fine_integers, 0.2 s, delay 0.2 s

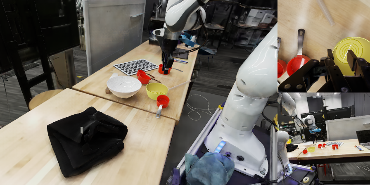R 383 -144 130, 0 -1 -100, -71 71 0, 32. Camera 35 587 469, 48 -70 -53, -79 -61 8
38321,-14418,12958,12020,-28959,103,3198

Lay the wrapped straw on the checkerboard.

35976,-20298,9227,17504,-26064,165,3157
